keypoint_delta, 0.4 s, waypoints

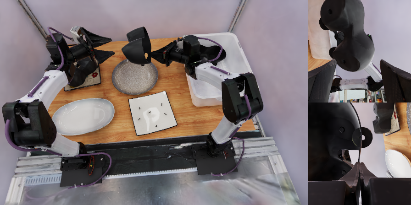R -15 599 576, -84 19 51, 11 98 -19, 2. L -189 520 543, 81 4 59, 7 -100 -3, 68. Camera 847, -1 88 47, 100 1 0

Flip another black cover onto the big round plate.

R490497499485464476481456482 L517499504487478505506488502
